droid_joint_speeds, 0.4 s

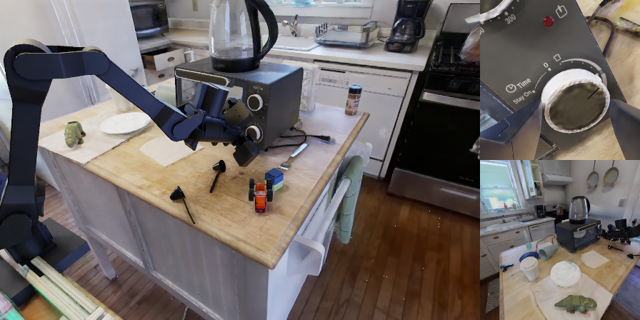R joints -28 115 62 26 -14 25, 496 -218 74, 89 -20 -42, -40 -79 -47, 40. Camera -83 -542 419, 71 44 -55, 51 -86 -2

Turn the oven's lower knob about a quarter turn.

[0.01, 0.01, 0.00, 0.00, 0.01, 0.62, 0.35]
